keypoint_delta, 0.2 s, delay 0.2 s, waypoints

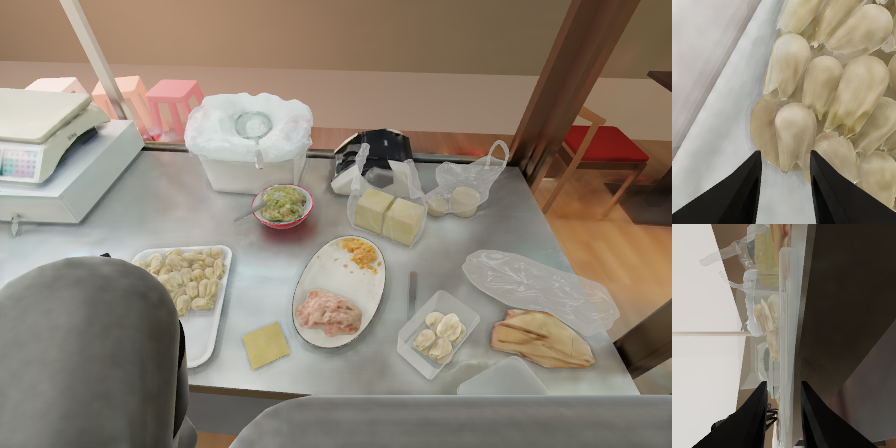R 346 675 160, -41 0 91, 0 100 -1, 21. L -439 635 364, -24 91 33, 82 1 57, 30. Base. Camera 681, 0 71 71, 100 0 0

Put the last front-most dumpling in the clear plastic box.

R499500500502495501501504501 L504496511497498503493499494 B500500500
